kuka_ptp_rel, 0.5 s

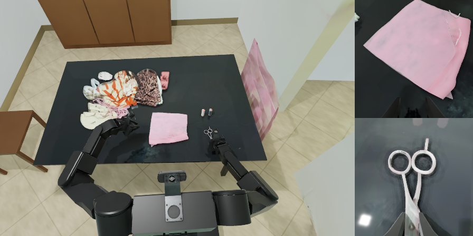R joints -14 38 34 -92 -41 -15 36, 478 -268 13, 72 15 -67, 21 -98 1, 12. L joints 45 -43 -43 78 61 -39 -46, 525 190 164, 38 -66 -64, -87 -50 0, 23. Camera -121 -8 1211, 55 -3 -84, -7 -100 0

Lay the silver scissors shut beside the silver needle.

R: PTP_REL {A1 0.07, A2 -0.30, A3 -0.26, A4 -0.12, A5 0.24, A6 -0.29, A7 0.03}
R: GRIP(32.2)
L: GRIP(23.8)
